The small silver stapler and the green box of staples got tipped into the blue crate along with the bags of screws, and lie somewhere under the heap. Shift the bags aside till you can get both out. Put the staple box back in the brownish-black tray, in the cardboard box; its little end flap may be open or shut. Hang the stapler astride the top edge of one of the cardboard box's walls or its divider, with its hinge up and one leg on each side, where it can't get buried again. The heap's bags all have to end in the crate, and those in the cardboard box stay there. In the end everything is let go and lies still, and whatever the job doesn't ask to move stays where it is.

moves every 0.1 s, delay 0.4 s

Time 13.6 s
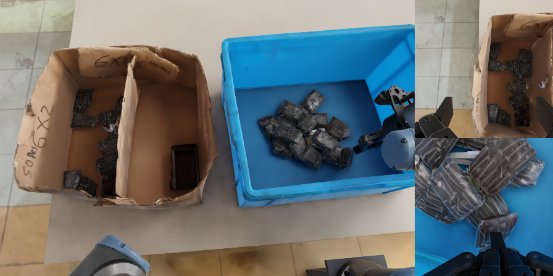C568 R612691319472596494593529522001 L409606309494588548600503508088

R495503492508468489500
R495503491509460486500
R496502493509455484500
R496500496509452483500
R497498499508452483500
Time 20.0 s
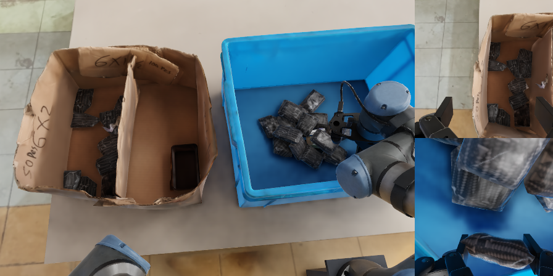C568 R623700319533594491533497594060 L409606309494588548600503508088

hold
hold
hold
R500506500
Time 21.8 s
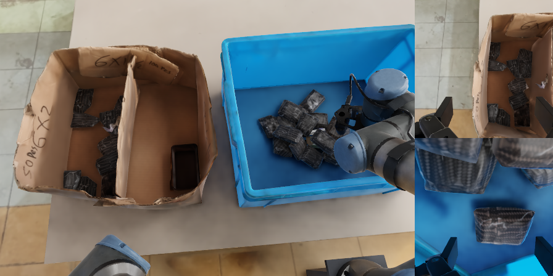C568 R628700320534592483544500590082 L409606309494588548600503508088

R497483503504500506500
R498489502502500505500
R499494501
hold
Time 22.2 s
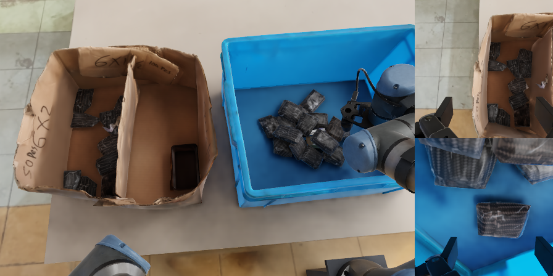C568 R627695320529595486543500590082 L409606309494588548600503508088

hold
hold
hold
hold
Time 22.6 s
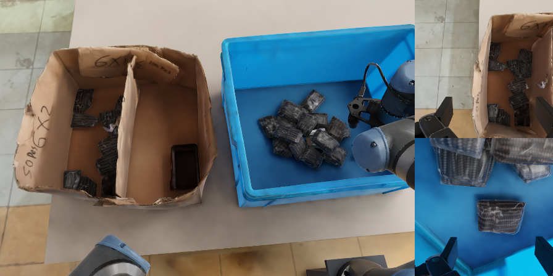C568 R626693321524596488543501590082 L409606309494588548600503508088

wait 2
R489500505502502501500
R463497516507508506500
R429494527511514512500
R407490530512518517500
R407488524509516517500
R432490514505512513500
R467495506502505506500
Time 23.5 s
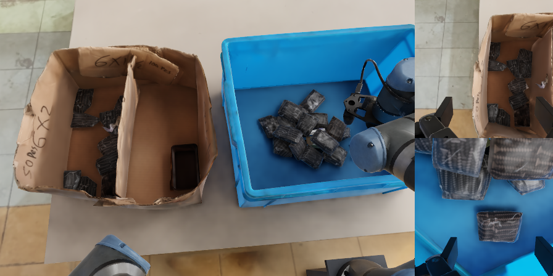C568 R619692324520598491548498587082 L409606309494588548600503508088

R491499501
hold
hold
hold
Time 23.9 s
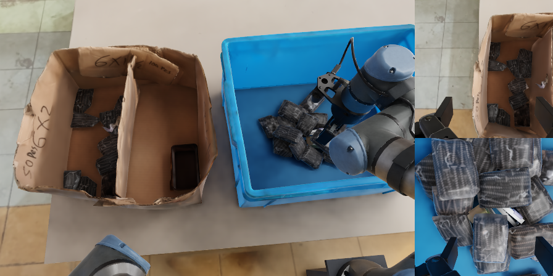C568 R590688332501600500564500577082 L409606309494588548600503508088

hold
R500506500499500501478
R500511501498500502478
R500515501498500502480
R500514500498500501495
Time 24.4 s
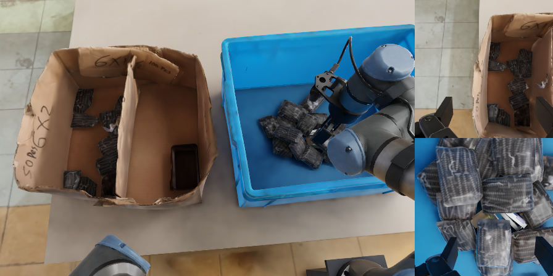C568 R589688332500600500564500577082 L409606309494588548600503508088

R500511499
R501510499
R501510500
R501509500
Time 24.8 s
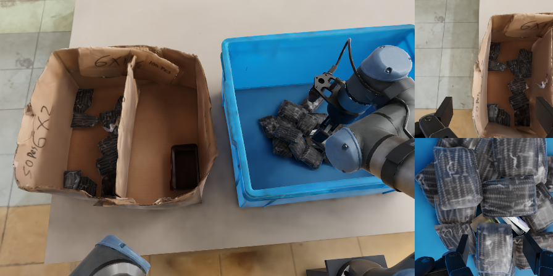C568 R589691333498600498564502577060 L409606309494588548600503508088

R500508500
R501507499
R501508499
R501506499
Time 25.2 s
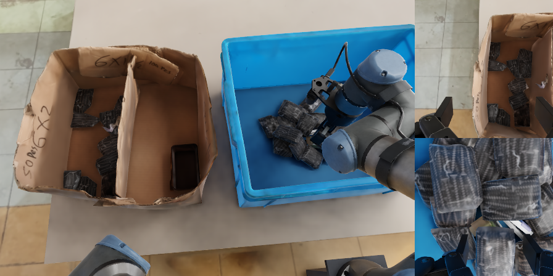C568 R589695333498600498564503577060 L409606309494588548600503508088

R500506499
R500505499
R500506499
R500505500
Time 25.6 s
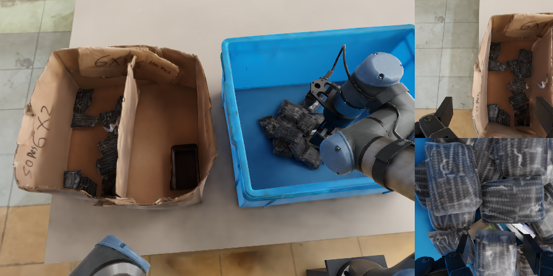C568 R589697333498600498564503577060 L409606309494588548600503508088

R501505500
R501504499500500500460
R501502499500500501460
R500501499500500500460
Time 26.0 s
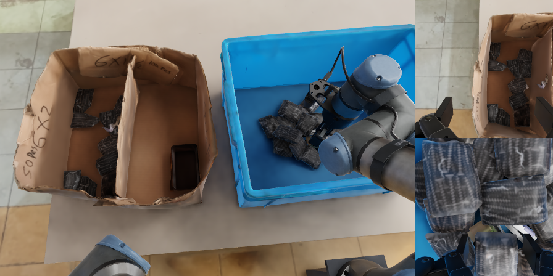C568 R589698333498600498564503577060 L409606309494588548600503508088

R500500500499500500460
R500501500500500500460
R500500500500500500460
R500501500500500500460
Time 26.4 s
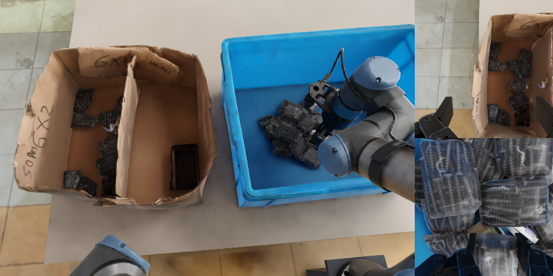C568 R589699333498600498564503577042 L409606309494588548600503508088

hold
hold
hold
hold
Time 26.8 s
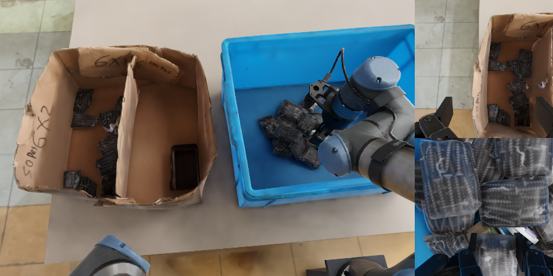C568 R589699333498600498564503577041 L409606309494588548600503508088

R500494500
R500488500
R500489500
R500494501
hold
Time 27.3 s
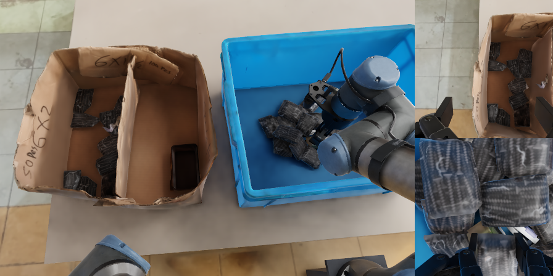C568 R589699333498600497564503577040 L409606309494588548600503508088

hold
hold
hold
R504499496
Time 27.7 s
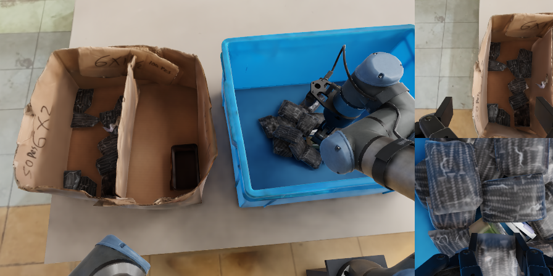C568 R589696333498600497564503577040 L409606309494588548600503508088

R508500492
R512501488501500500490
R512501488
R512501487
R512501488501500499490
R511501489
R511502490
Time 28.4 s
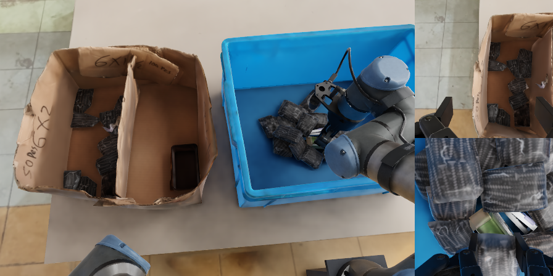C568 R592696330498600498564503577040 L409606309494588548600503508088

R511504489
R512505488501500499490
R511505489
R510504490
